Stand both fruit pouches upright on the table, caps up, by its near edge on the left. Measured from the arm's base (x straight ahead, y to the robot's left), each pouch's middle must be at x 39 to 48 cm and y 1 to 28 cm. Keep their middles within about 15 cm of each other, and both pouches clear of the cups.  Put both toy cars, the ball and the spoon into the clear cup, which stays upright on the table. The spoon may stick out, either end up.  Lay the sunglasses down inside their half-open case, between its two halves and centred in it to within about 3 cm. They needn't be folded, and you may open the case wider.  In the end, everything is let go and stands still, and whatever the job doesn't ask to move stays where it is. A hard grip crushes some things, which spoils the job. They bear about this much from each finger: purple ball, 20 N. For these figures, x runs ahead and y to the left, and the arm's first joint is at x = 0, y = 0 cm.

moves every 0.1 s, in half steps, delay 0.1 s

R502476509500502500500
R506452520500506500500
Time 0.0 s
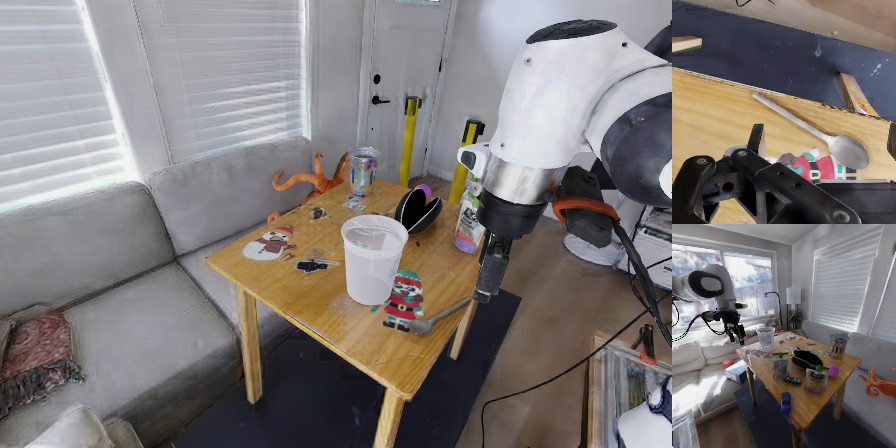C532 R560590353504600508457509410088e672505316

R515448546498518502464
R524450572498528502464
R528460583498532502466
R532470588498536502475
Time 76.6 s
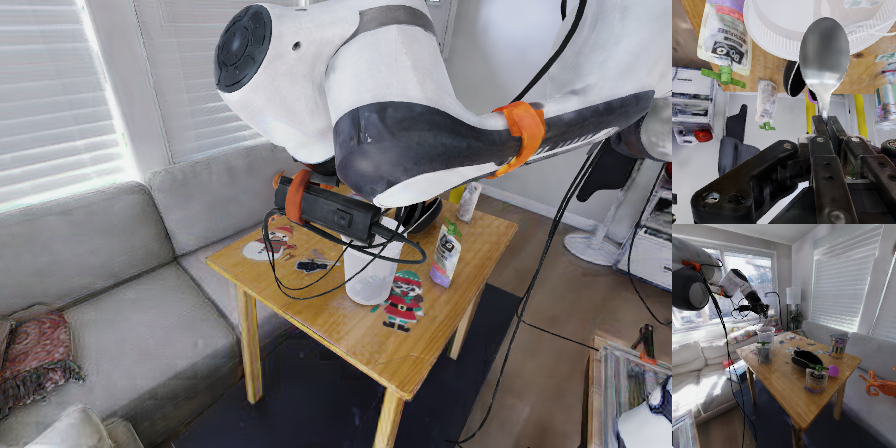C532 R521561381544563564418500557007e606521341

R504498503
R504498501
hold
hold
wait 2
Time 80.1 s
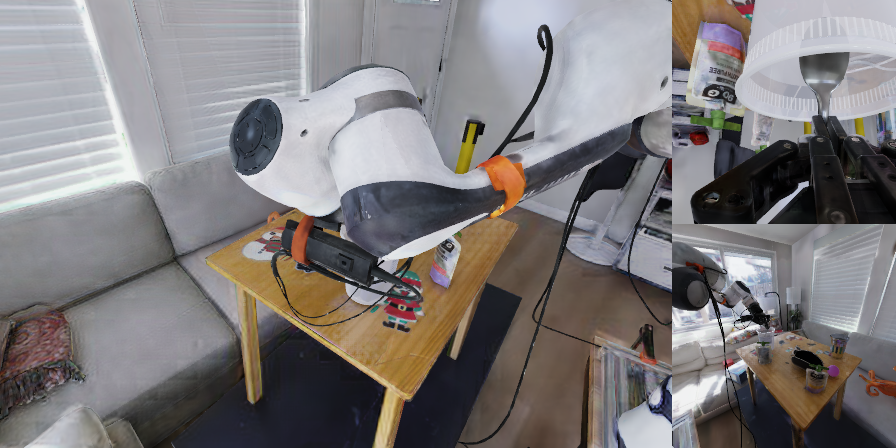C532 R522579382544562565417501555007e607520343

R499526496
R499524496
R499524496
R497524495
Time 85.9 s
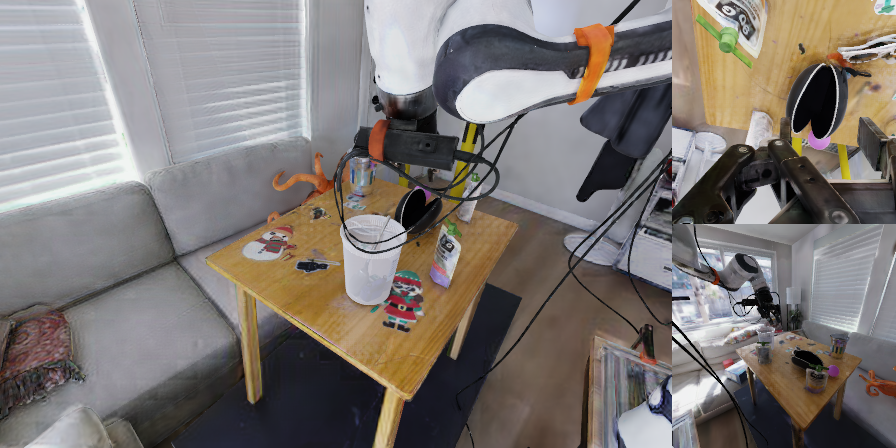C532 R543566403526587542410506544053e637505335

R557512550490488508500
R557514550488486508500
R566518560486484509500
R551514549491488506500
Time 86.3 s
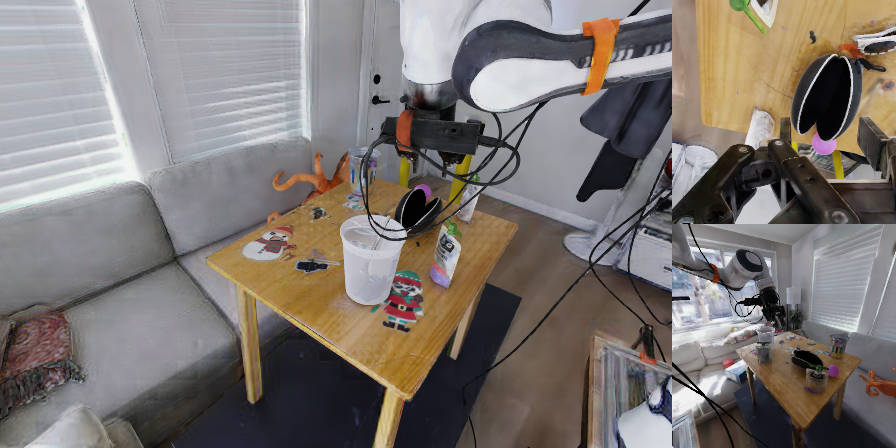C532 R551568411521591536409506540053e643504332

R555514552488488508500
R553514549488486508500
R560516559486484509500
R548512546491486506500
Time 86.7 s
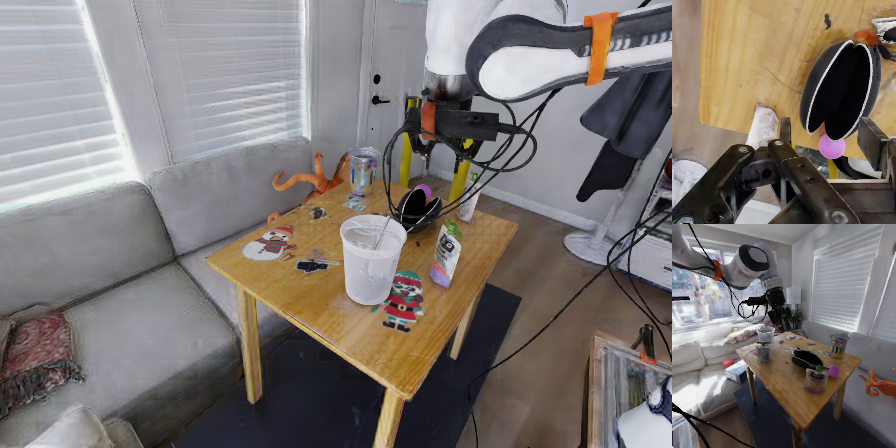C532 R560569419517594529407505536053e647503331

R550514549488488508500
R551516551488486508500
R557518560486486509500
R546514548491488506500
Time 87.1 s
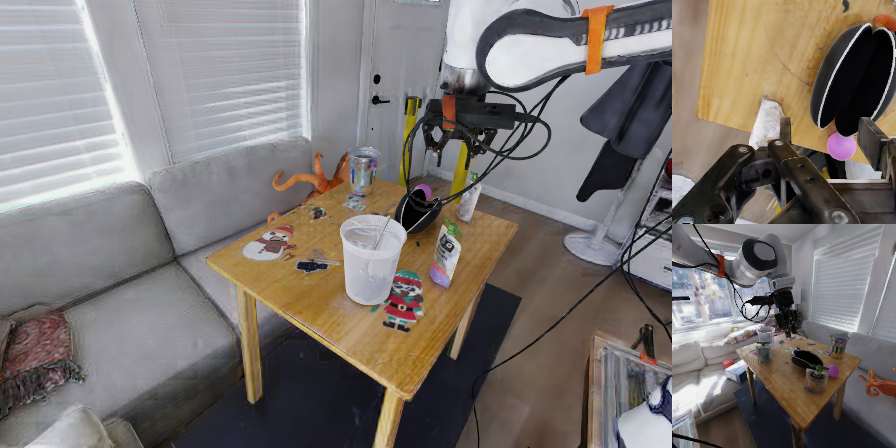C532 R568571427512597522406505532053e649503331

R547514550490488508500
R547516552488486508500
R555518562486484509500
R542516553491488506500
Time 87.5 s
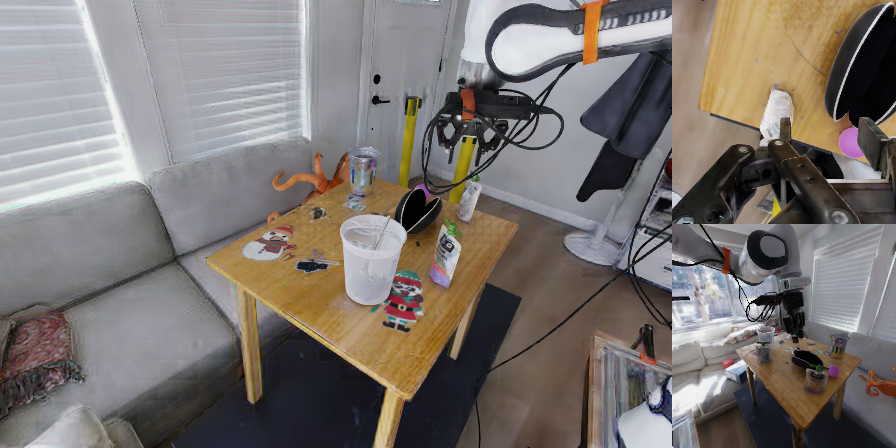C532 R577572434508599515404503528053e650503333

R542518557489488506500
R536518556489488506500
R533514558489488506500
R531512559489488506500
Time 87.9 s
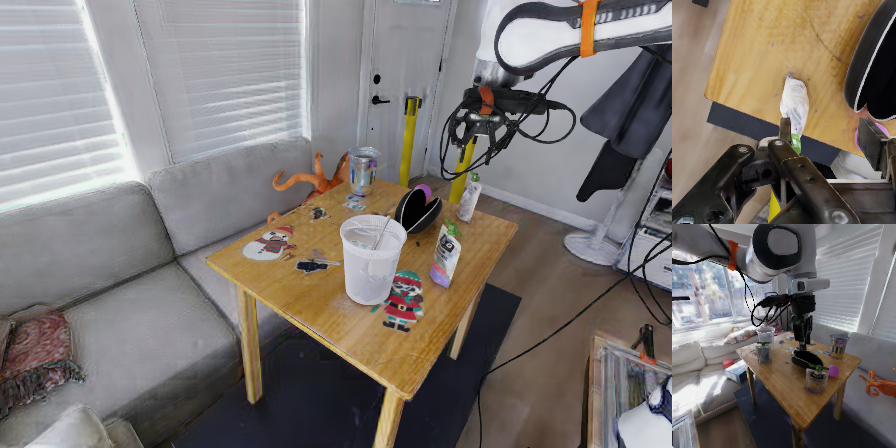C532 R585574440504600509403502525053e650503336

R521508547491490504500
R515506540491492502500
R512504533494492501500
R511504529494492501500
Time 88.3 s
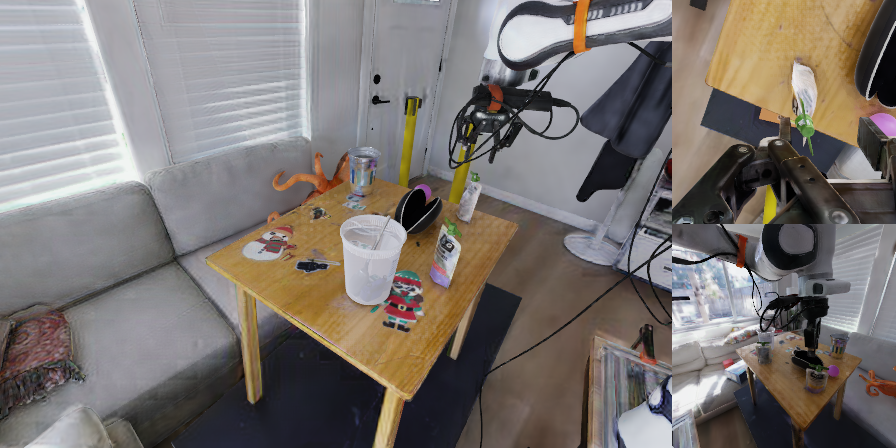C532 R589576446501600505403500523053e650504339

R511504527494492501500
R513504525494494499500
R513504525494494499500
R511504525494494499500
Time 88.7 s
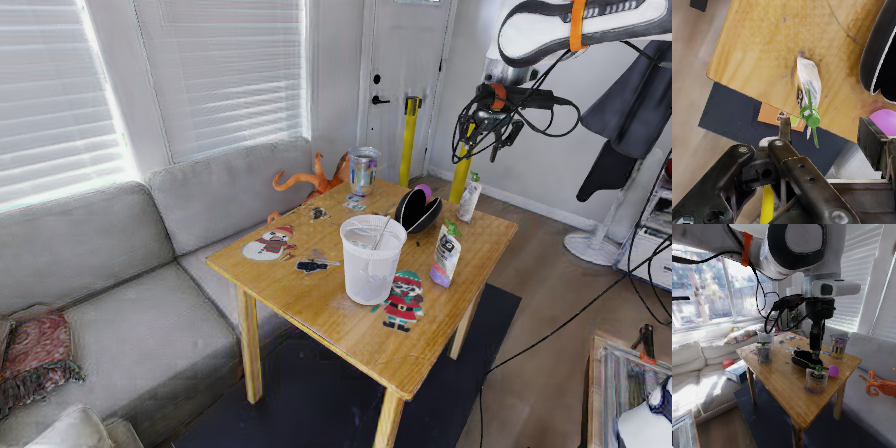C532 R591576448500600503402499521053e649504341

R510504522494494499500
R506502520494494499500
R503502515496494499500
R500502512
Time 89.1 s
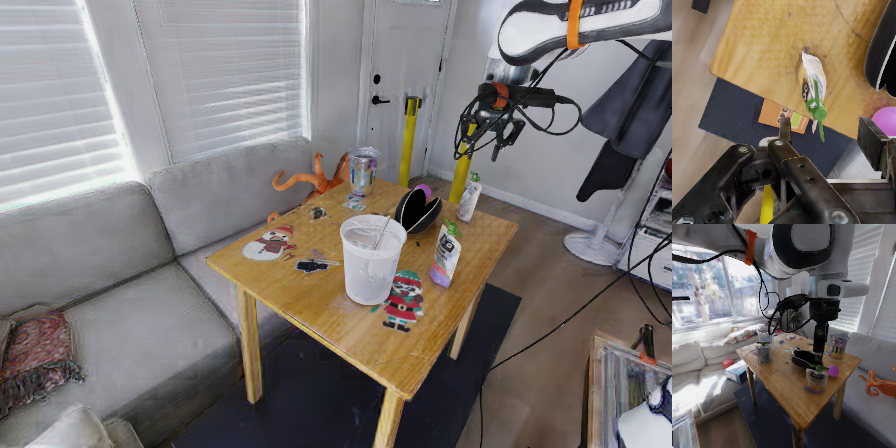C532 R592576450499600501402499520053e649504343

R500502510
R500502510
R500502510
R500502508
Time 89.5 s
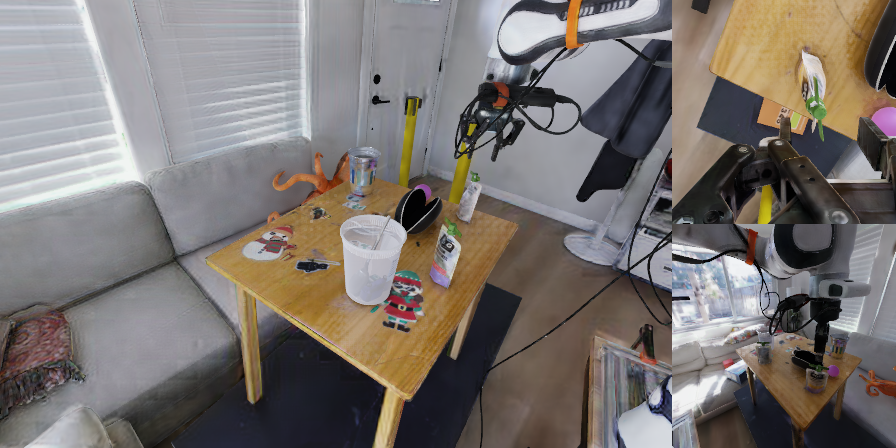C532 R592576450499600501402499519053e649504343

R501502506
R499500504
hold
hold
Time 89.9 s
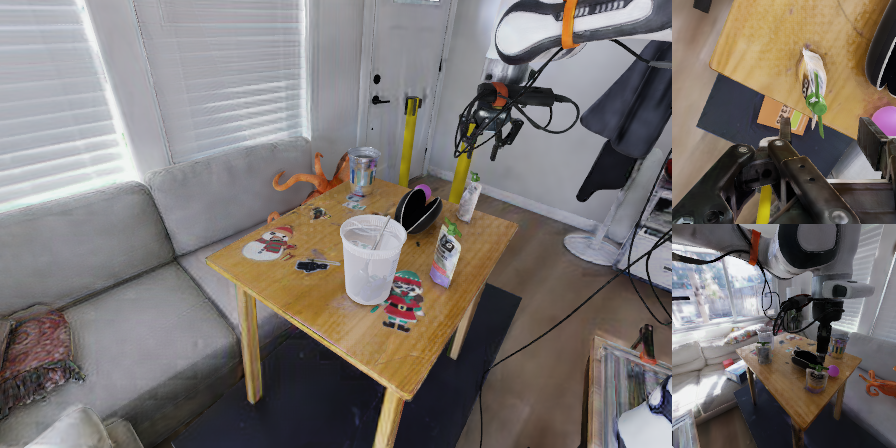C532 R592577451499600500402499518053e648505345

hold
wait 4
R502520498
R501540496500496498500
R499558496
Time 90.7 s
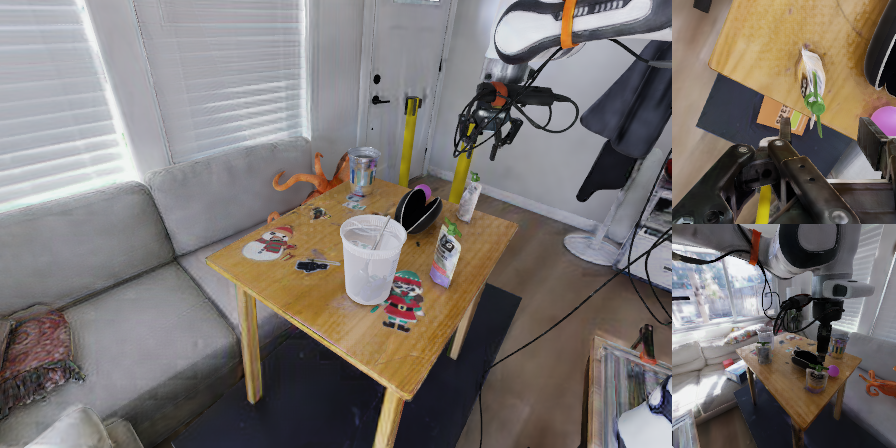C532 R592577451500600499402500518053e648505345

R498568498502494500500
R498566502504492501500
R500558500504494501500
R500540500506494501500
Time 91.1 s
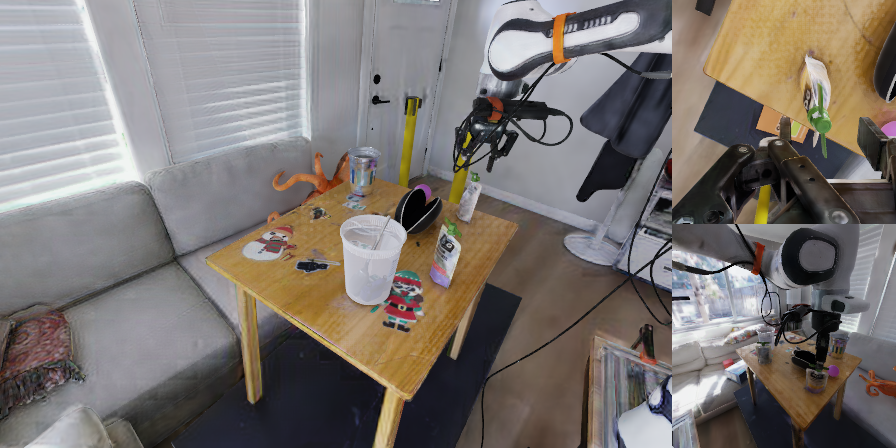C532 R592586450501600498401501515053e647505346

R500532500506496501500
R500528502506496501500
R500528500506496501500
R500528502506496501500
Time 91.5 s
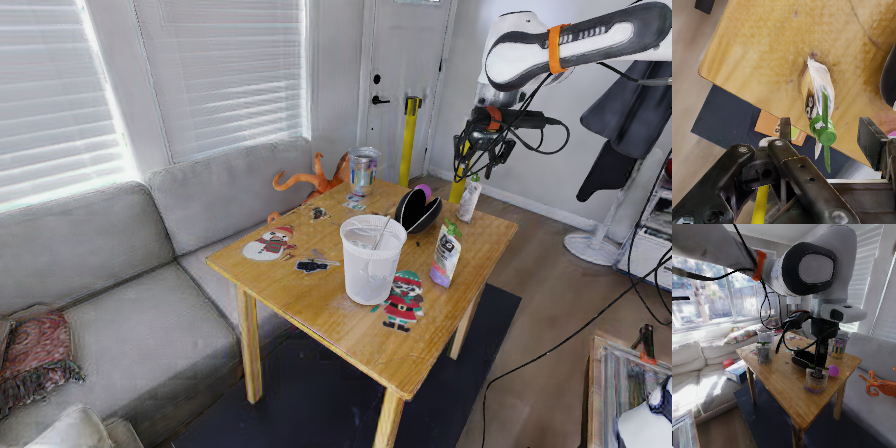C532 R591589450500600498401501514053e647505346

R500530502506496501500
R498530502506496501500
R498526502506496501500
R500518502
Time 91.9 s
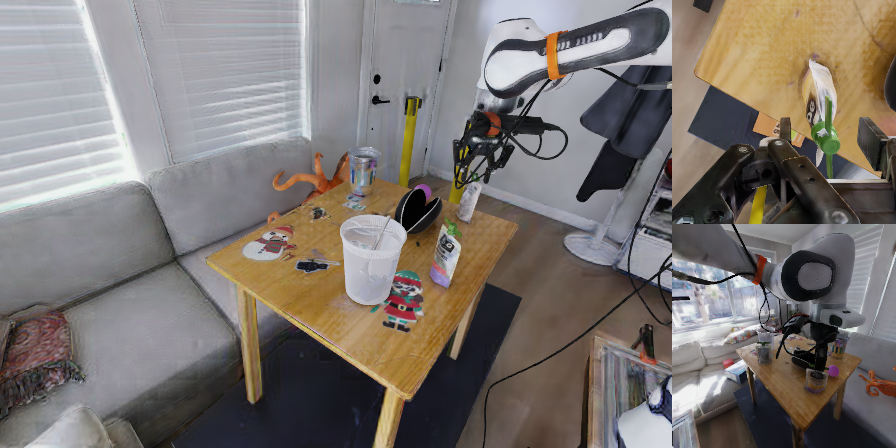C532 R591592450500600498401501512053e647505347

R500514502
R500510502506498501460
R500510502506498501460
R500510502506498501460
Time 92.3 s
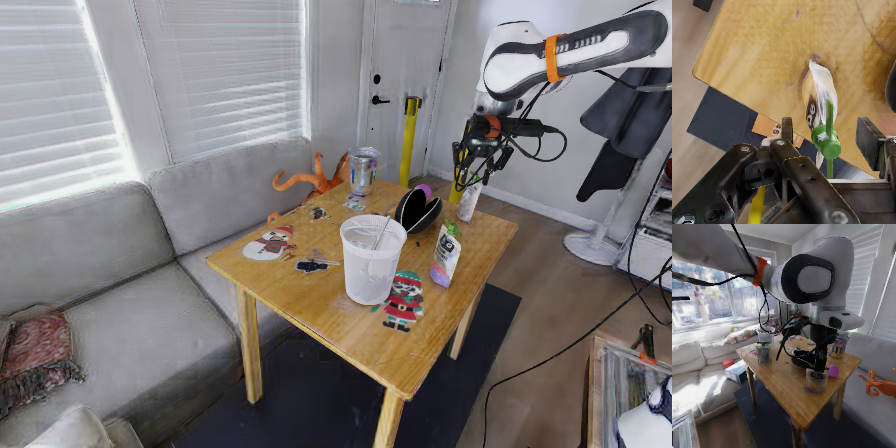C532 R591593450500600499401500512041e647505347

R500508500504500501460
R502504498502500500469
R503498496502500500477
R503496496502500500481
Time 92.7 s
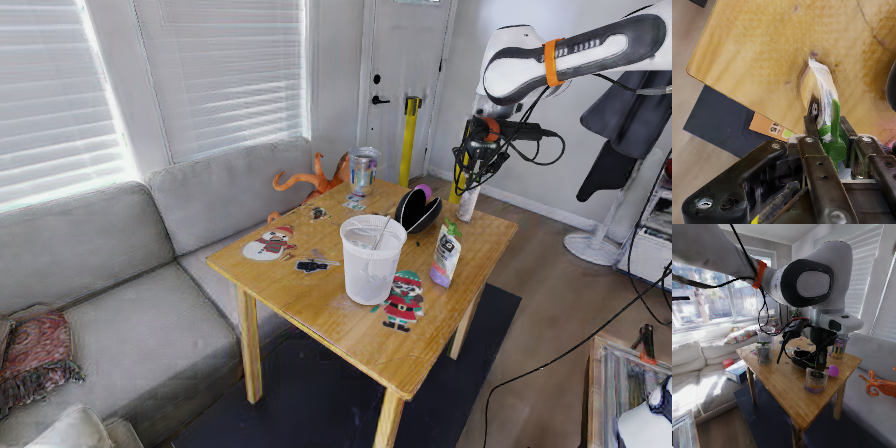C532 R591594451499600500401499512019e647505346

R503496496500500500481
R502496498500500498481
hold
hold
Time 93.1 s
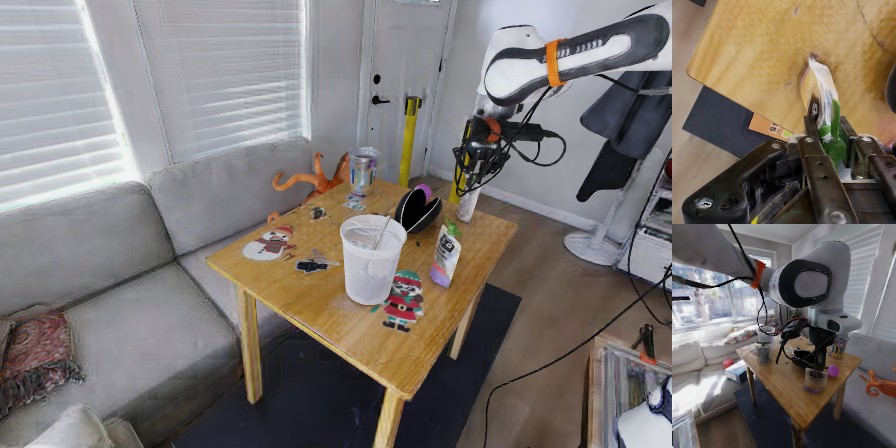C532 R591594450499600500401499511019e647505346

R504498501
R502498500
hold
hold
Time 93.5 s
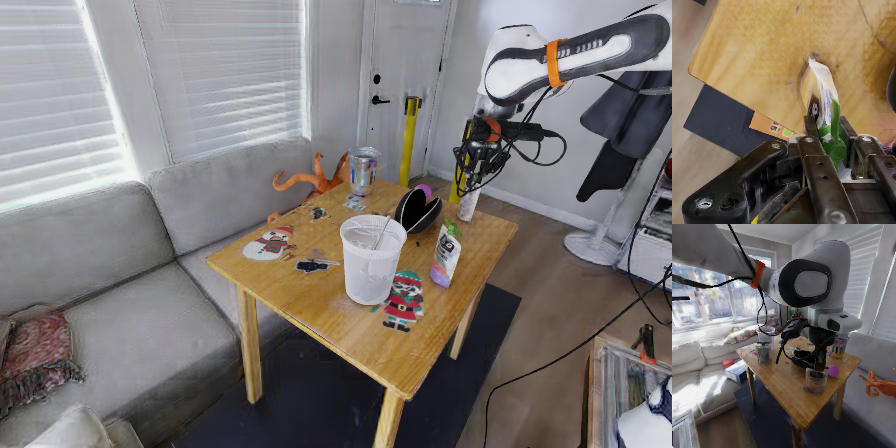C532 R591594450500600501401500511019e648505345

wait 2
R500472500500498500490
R500446500500496500490
R500414500498480500490
R498392500498464500490
R492392488498452500490
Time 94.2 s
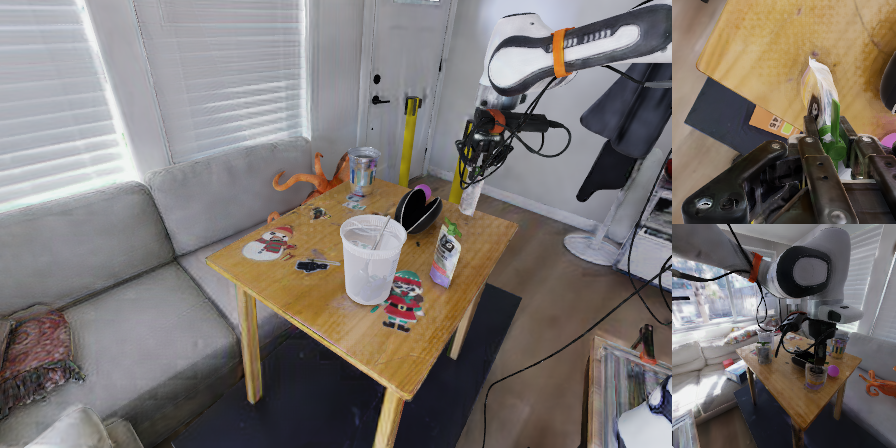C532 R591585450500600501400500504019e648504343

R484404476498446500490
R472428456498446500490
R463448438498446500490
R466468444498458500490
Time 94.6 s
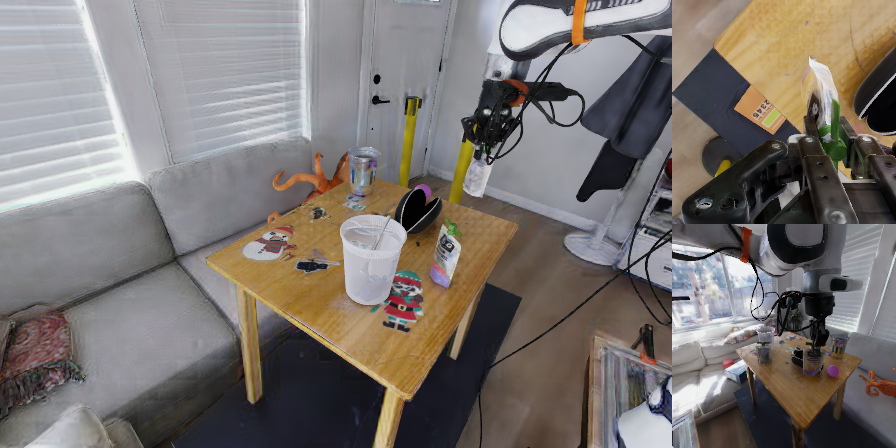C532 R589572444500600501402500479019e650504340

R465474438498458500490
R465476432498456502490
R471482439498462502490
R469480431498460502490
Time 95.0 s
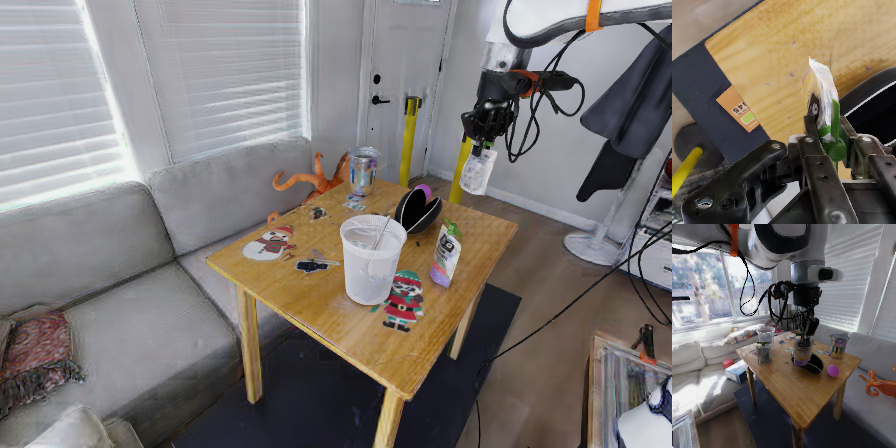C532 R583567436500600502408501460019e651503335

R467478422496458501490
R471484431496464501490
R466480426496462501490
R462480423495458503490
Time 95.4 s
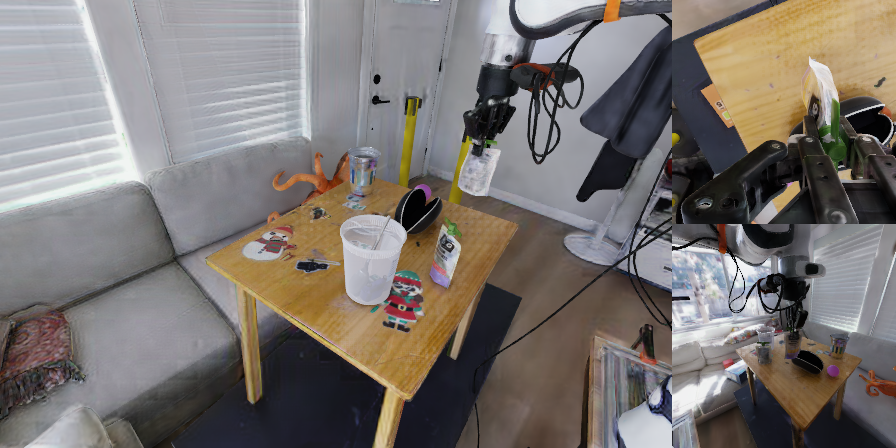C532 R579563426501600502417502445019e653503331

R467484432495462503490
R463480428495460503490
R461478421495456503490
R465482430495462505490
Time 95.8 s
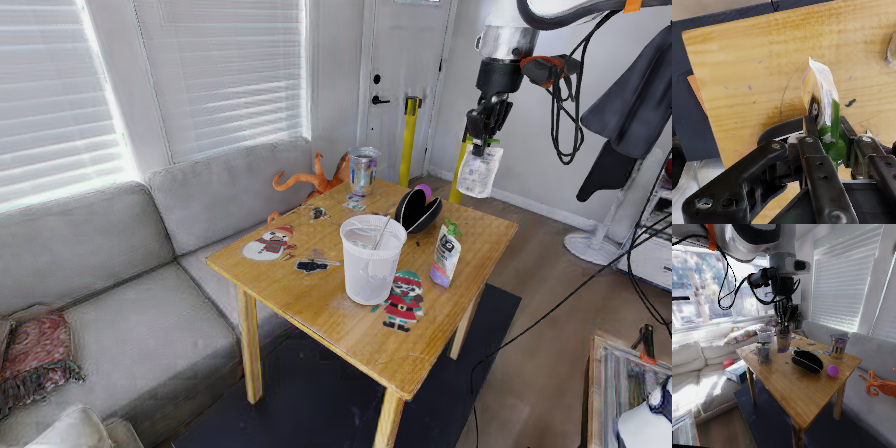C532 R575560416502600502429503430019e655503328

R460480425495460505490
R459480420493458505490
R463484429493464505490
R462480425493460503490
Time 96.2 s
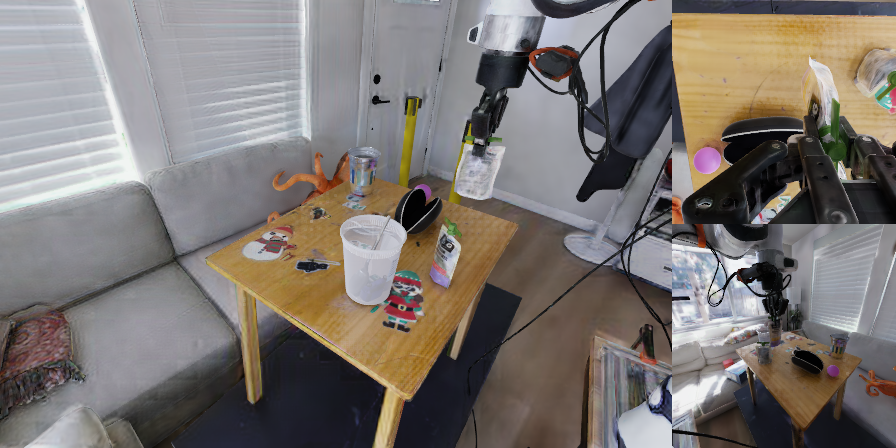C532 R570556406501600502443503418019e657503325

R458476422493458503490
R463480431493462503490
R458474426495460505490
R454470424493456505490
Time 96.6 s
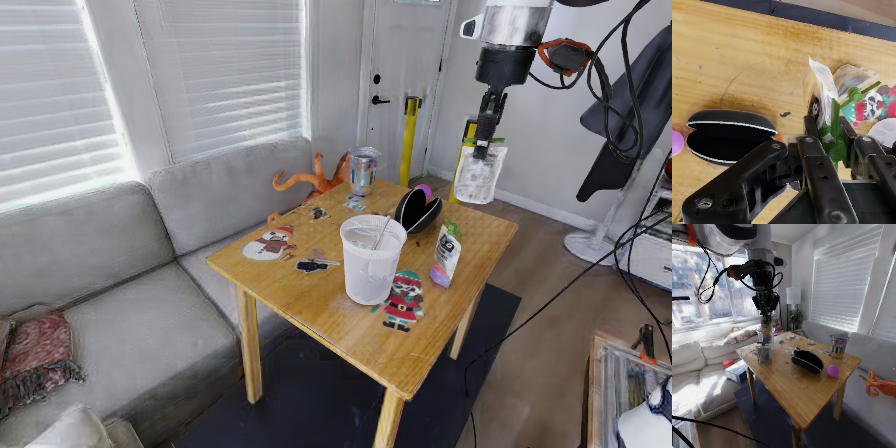C532 R566553396502600503459503409019e659503323

R458474433493462503490
R455470428493460503490
R452468425493458503490
R456472434493462503490
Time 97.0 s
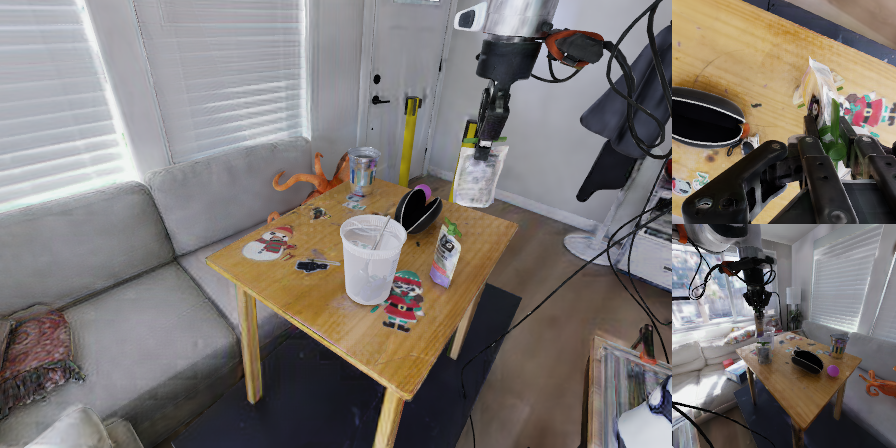C532 R561550386501600503477503403019e660503321

R453472429493458503490
R450472423491452502490
R459478439491462502490
R459490441491460502490
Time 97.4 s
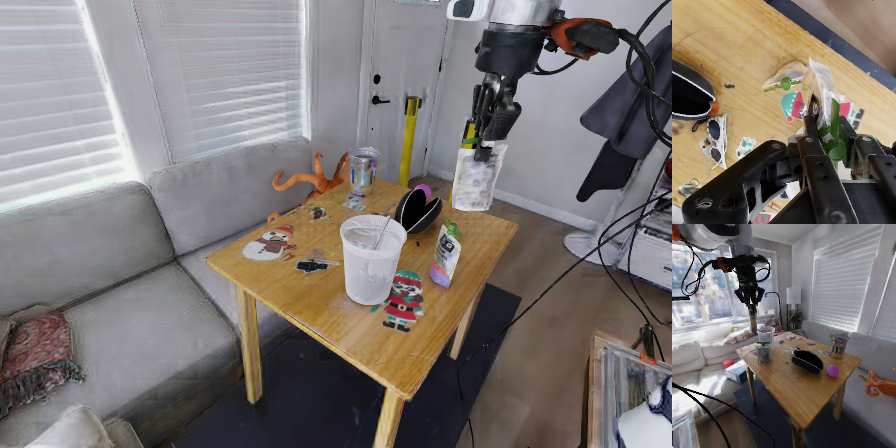C532 R557547377501600503496503400019e660503321

R458500443491454502490
R459524441492460500490
R456544442492472500490
R462572454491482502490
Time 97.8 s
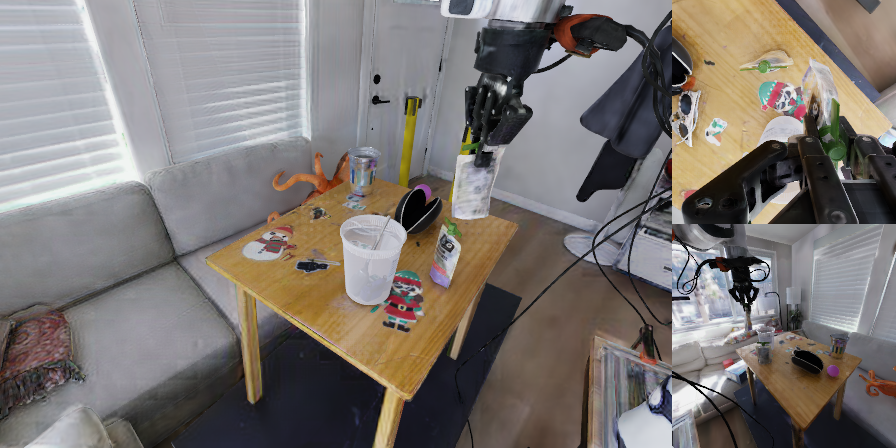C532 R554548369502600503513502401019e660503321

R467590469493488505490
R475600483493492505490
R482602488495494505490
R486600489495496505490
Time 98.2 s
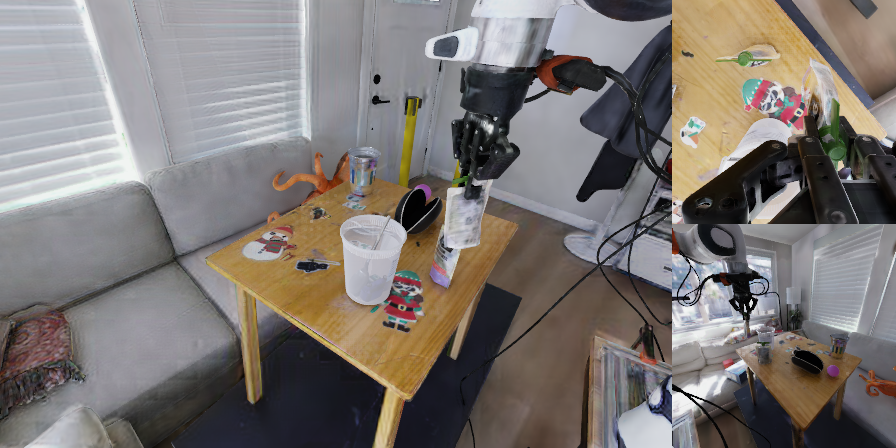C532 R551561367503600502516501401019e660503321

R486598487495496507490
R488596487495496507490
R490594488496496507490
R490566488496496507490
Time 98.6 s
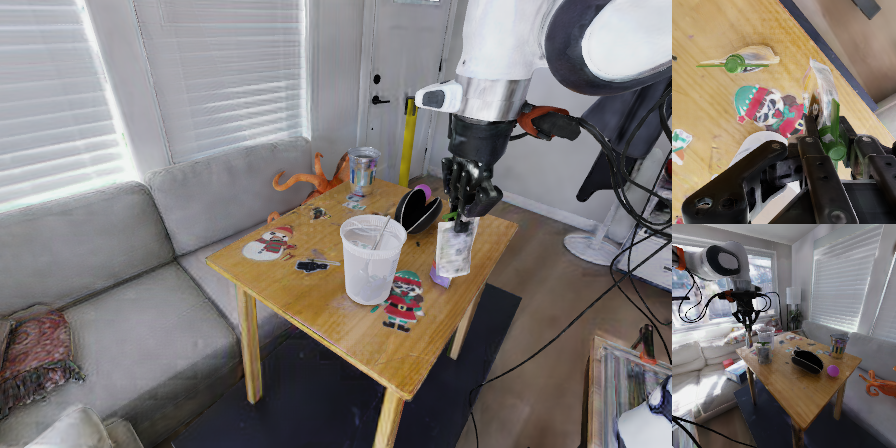C532 R551576367503600501517501401019e660503321

R491558486496496507490
R488552487496498507490
R488550487496498507490
R488540487495498507490
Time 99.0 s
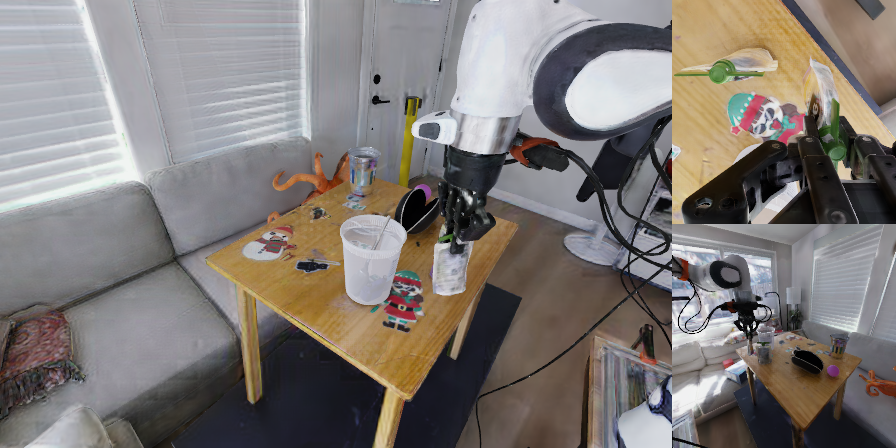C532 R551584366503600502517501401019e660503321

R486536489495498507490
R484530489495498507490
R484528489495498507490
R482526488495498507490
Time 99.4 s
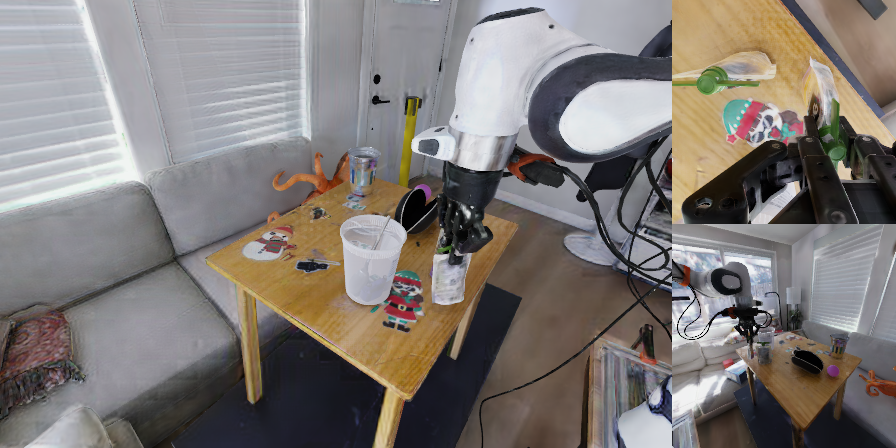C532 R552589366503600502517501401019e660503321

R482524488495498507490
R482524490495498507490
R482524490495498507490
R482520490495498507490
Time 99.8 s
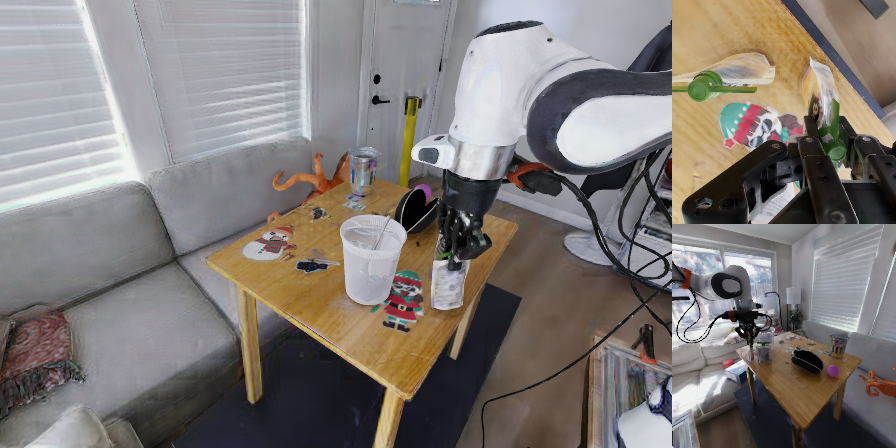C532 R552592366503600502517501401019e660503321

R480514490495498507490
R480510490495498505490
R480506488495498505490
R480506490495498505490
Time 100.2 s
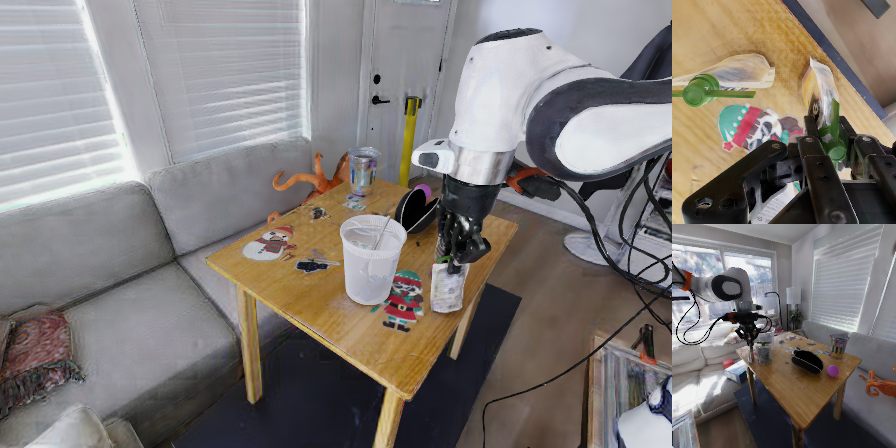C532 R552593366502600502517502401019e660503321

R480506490495498505490
R483506493495498505490
R488504498
R495502503
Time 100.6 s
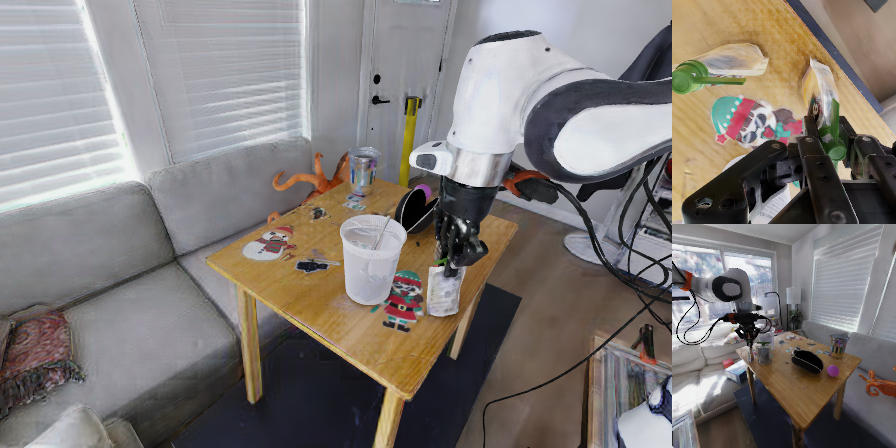C532 R550594365500600500518500402019e659503321

R499500504
hold
hold
hold
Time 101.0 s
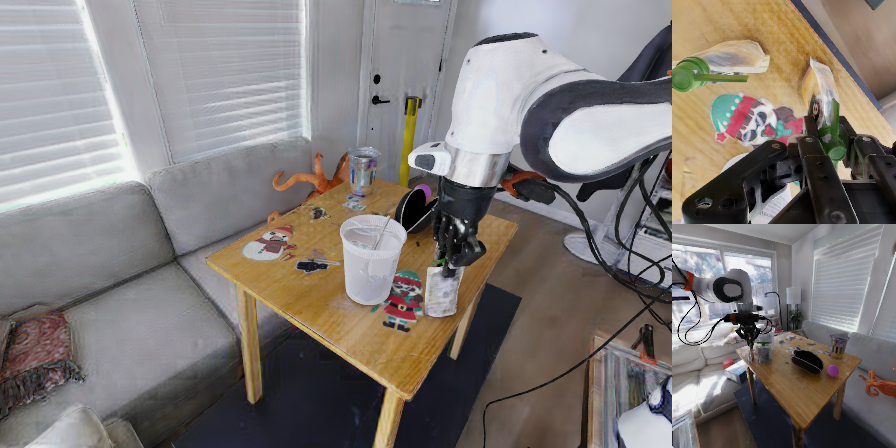C532 R549594365500600499518499402019e659503321

hold
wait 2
R500498500500500500522
R500498500500500500522
R500498500500500500522
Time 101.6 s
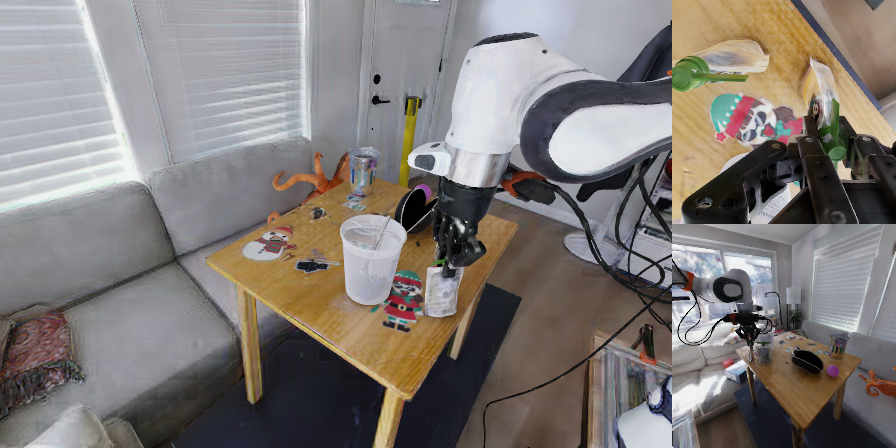C532 R549594365500600499518499402026e659503321

R500498500500500500514
R500498500500500500506
hold
hold
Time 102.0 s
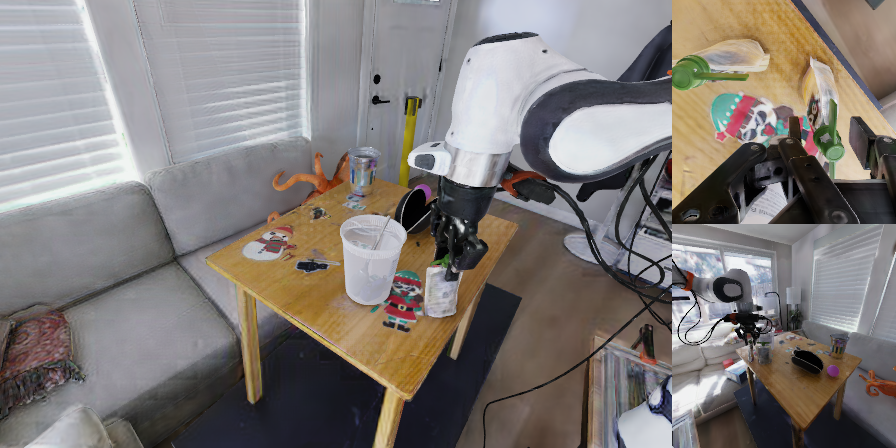C532 R549594365500600500518500402041e659503321

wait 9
R502474500
R502446500
R501408504500502498500
R501378506500504498500
R489398535500508498522
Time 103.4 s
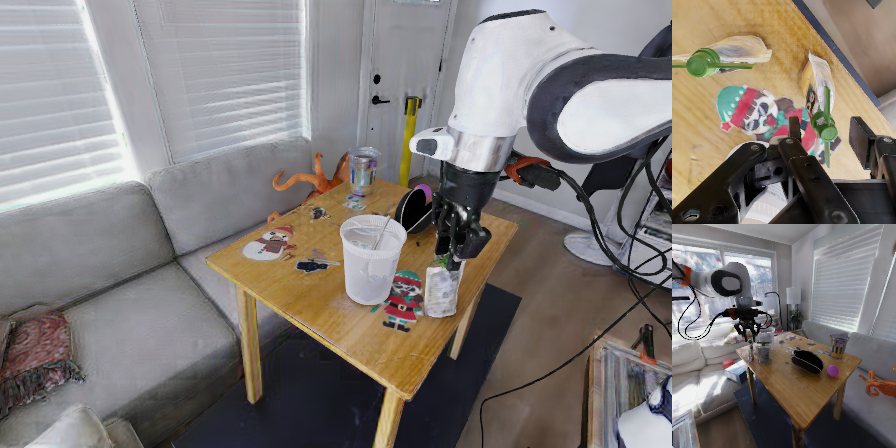C532 R549584365499600500518500402041e660503320

R480430561498510498522
R472464582499512496520
R465486595499512494511
R460496600500510492500
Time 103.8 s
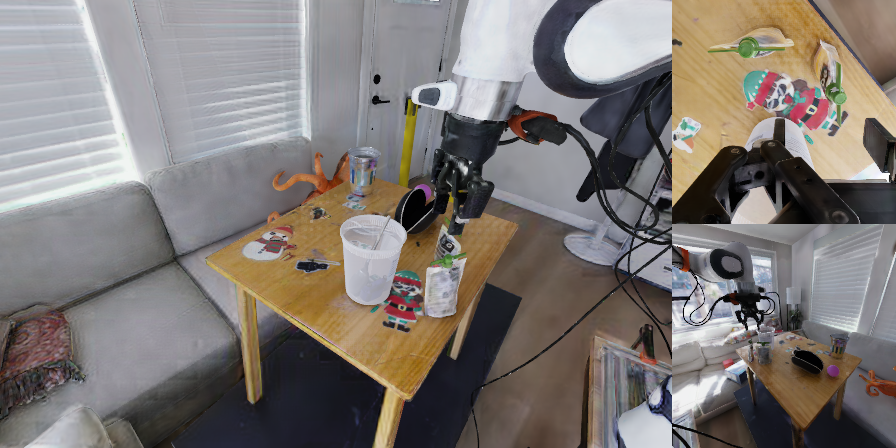C532 R546573373496600499513500401063e657503323

R457496602500508492500
R457492602500508492500
R457490604502508490500
R459488602502508490500
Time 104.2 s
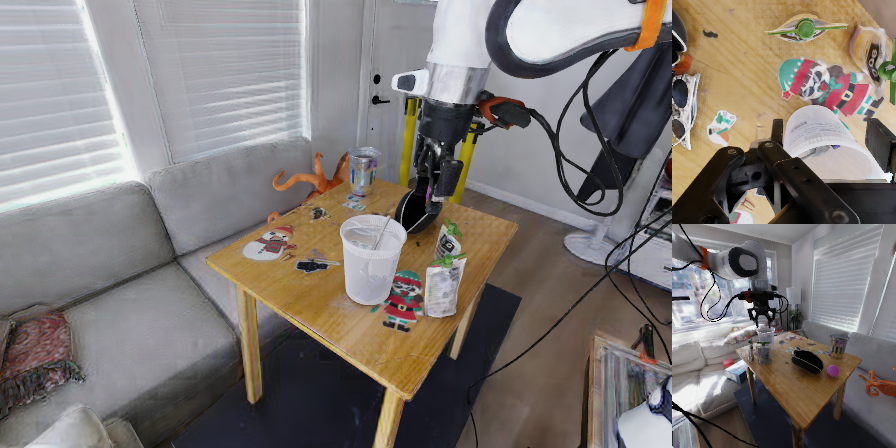C532 R540571387496600498508499400063e649503330

R457488602502508490500
R457490604502508492500
R457490604504510493500
R457492604504510493500
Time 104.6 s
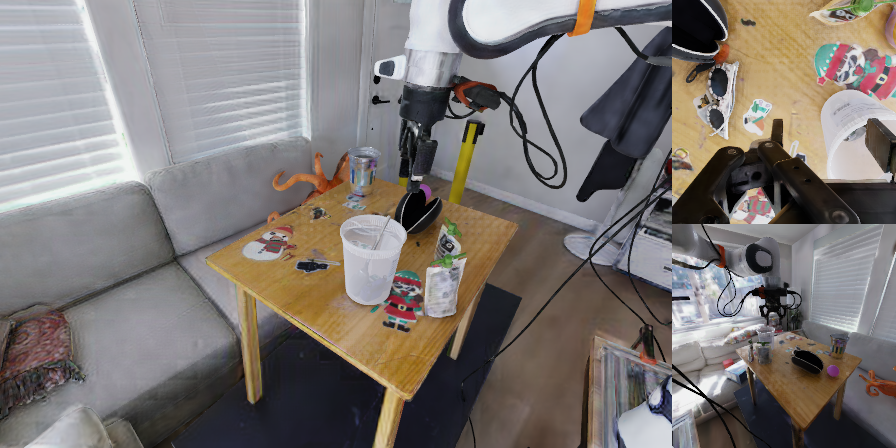C532 R534568400496600498504498400063e640505339

R457494604502510490500
R457496604502510490500
R457512604502512490500
R455530603504514493500
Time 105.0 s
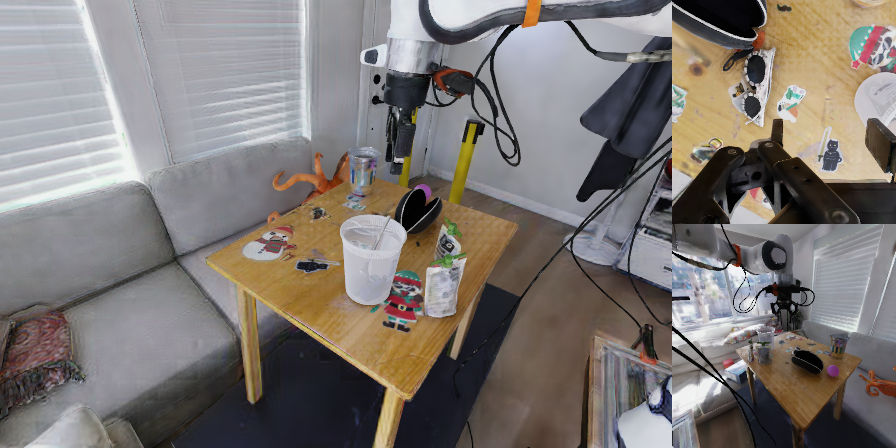C532 R529566413496600498500498400063e631509348

R459542596504516493500
R467566575502516490500
R475584556504516491500
R481594543504516491500
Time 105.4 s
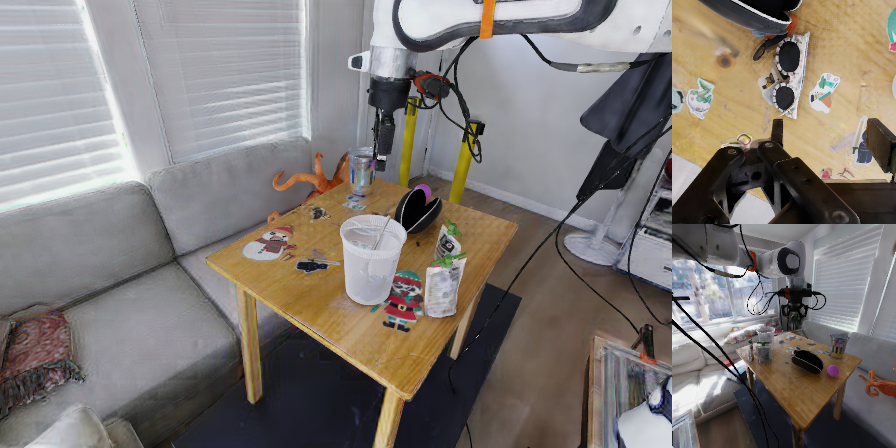C532 R524573424497600497495497400063e624514356

R486598532505516493500
R493596523507514495500
R499590514507512495500
R506578509507510495500
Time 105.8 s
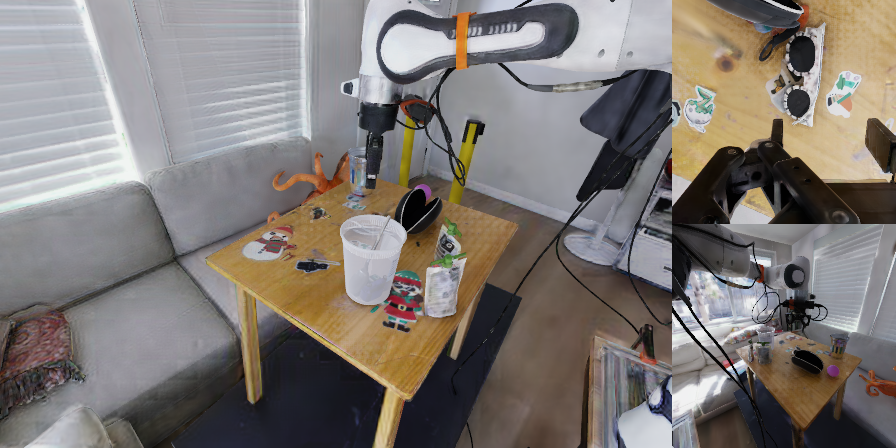C532 R522585427497600496490496401063e621517359

R509560506507510493500
R509550506507508495500
R507546507507508495500
R507544507507508495500
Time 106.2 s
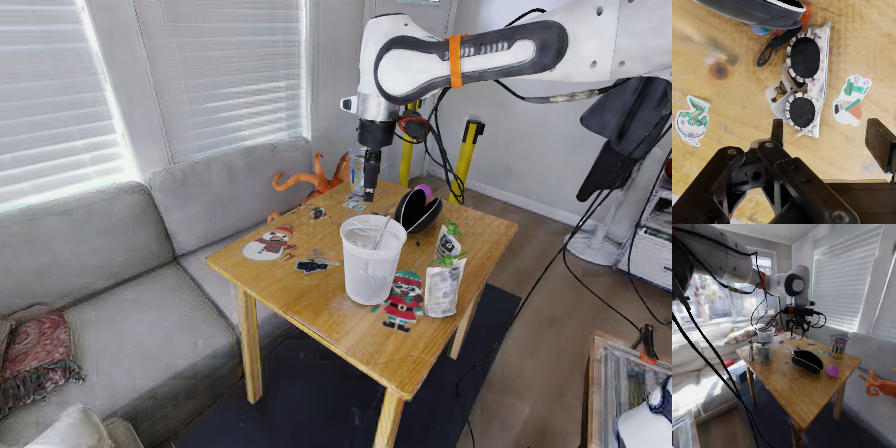C532 R522591427498600496488496401063e621517359

R509542508507508495500
R507542507507508495500
R507540507507506495500
R507540505507506495500
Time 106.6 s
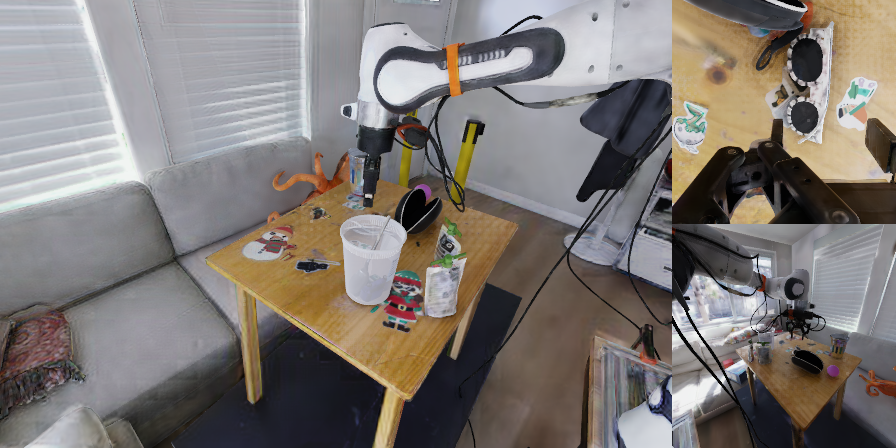C532 R522595427497600496486496401063e621517359

R507538505507506495500
R507532507507506495500
R507526507507506493500
R507522507507504493500
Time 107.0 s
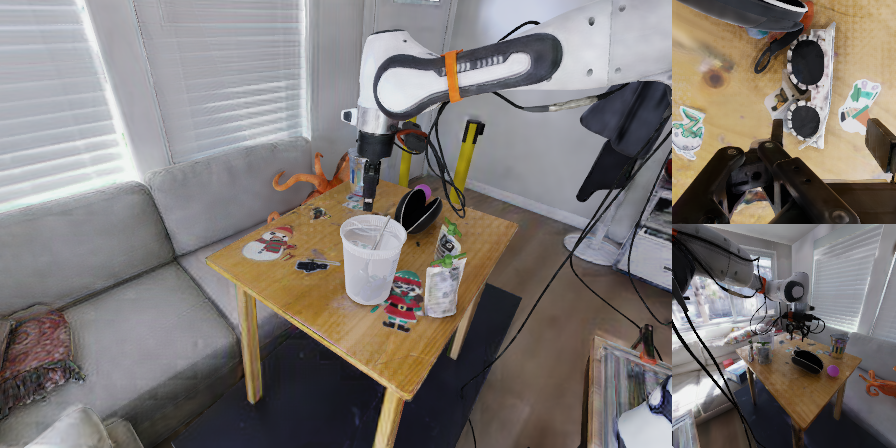C532 R522597427497600496486496401063e621517359

R507520507507504495500
R507520507507504495500
R507520507507504495500
R505518505507504495500
R502512502505502497500
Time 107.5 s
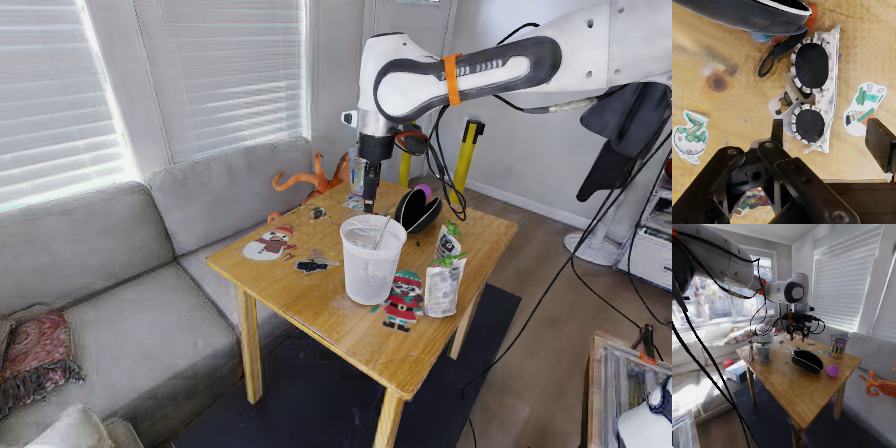C532 R523599428499600498484498401063e621517359

R500506500
hold
hold
hold
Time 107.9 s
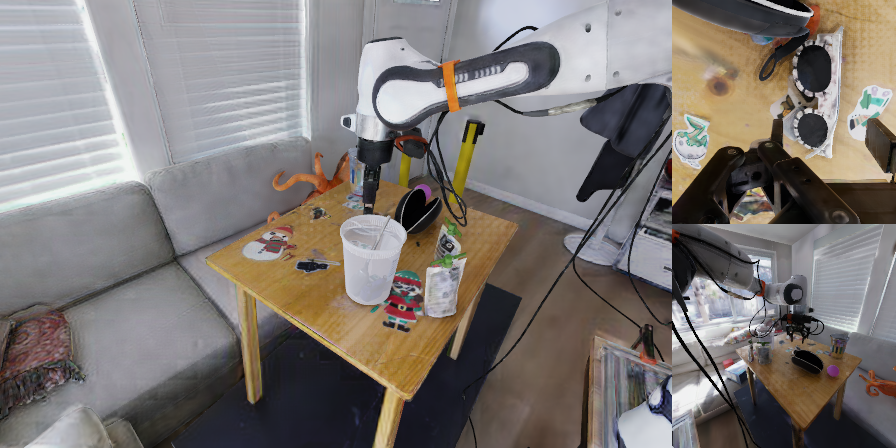C532 R523600427500600500484500401063e620517358

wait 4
R500516500
R500534500
R500552500
R502560500500498500500
